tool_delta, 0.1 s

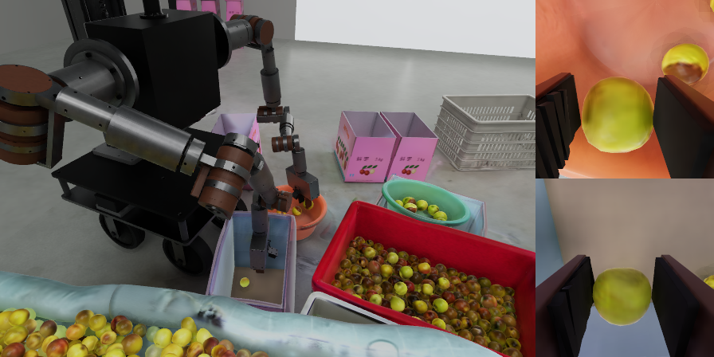R -22 833 720, 1 100 0, -10 0 -100, 32. L 152 832 1047, 17 99 2, -56 8 82, 36. Base. Camera 952, 0 56 83, 100 0 0

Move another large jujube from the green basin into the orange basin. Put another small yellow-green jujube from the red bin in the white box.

R500501512500500500494 L501502510500500500494 B500500500
